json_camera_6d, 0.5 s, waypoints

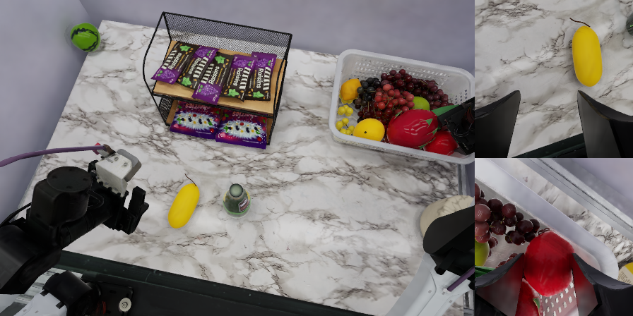R 525 -50 738, 47 12 88, 40 86 -33, 53. L -222 81 638, 37 -33 87, 86 48 -18, 66. Camera 779, -1 -33 -94
{"right": {"position": [0.525, -0.050, 0.738], "rotation": [0.787, -0.504, -0.355, 0.401, 0.856, -0.327], "gripper": 0.053}, "left": {"position": [-0.222, 0.081, 0.638], "rotation": [0.362, -0.811, -0.460, 0.856, 0.484, -0.181], "gripper": 0.066}}

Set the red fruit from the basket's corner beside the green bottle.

{"right": {"position": [0.531, -0.080, 0.673], "rotation": [0.726, -0.468, -0.504, 0.398, 0.883, -0.248], "gripper": 0.035}, "left": {"position": [-0.222, 0.081, 0.638], "rotation": [0.362, -0.811, -0.460, 0.856, 0.484, -0.181], "gripper": 0.066}}
